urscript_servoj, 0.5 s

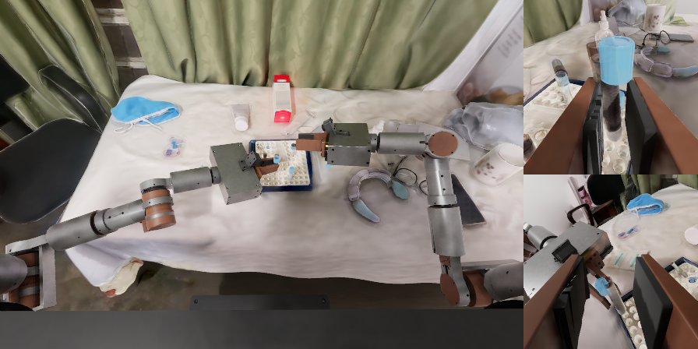R joints -85 82 100 -113 79 80 -32, 537 -102 187, 21 95 -22, 85 -29 -43, 27. L joints -98 -78 151 -111 3 28 -16, 518 -30 114, 36 -90 -24, -93 -37 -1, 12. Torso joints 387. Base. Head 0 58. Camera 154 1 646, 53 -1 -85, 0 -100 1
servoj([-1.4881, 1.4351, 1.7457, -1.9663, 1.3857, 1.4007, -0.5509]) # right
rq_move(161) # right
servoj([-1.7188, -1.3698, 2.6304, -1.9341, 0.0510, 0.4890, -0.2808]) # left
rq_move(213) # left
set_torso([0.387])
set_base([0.000, 0.000, 0.0000])
set_head([0.0002, 1.0058])

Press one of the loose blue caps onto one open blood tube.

servoj([-1.2029, 1.3777, 1.6128, -2.0716, 0.7801, 1.8785, 0.4649]) # right
rq_move(167) # right
servoj([-1.6670, -1.3810, 2.6112, -1.8244, 0.0681, 0.3674, -0.2502]) # left
rq_move(255) # left
set_base([0.000, 0.000, -0.0010])
set_head([-0.0002, 1.0044])
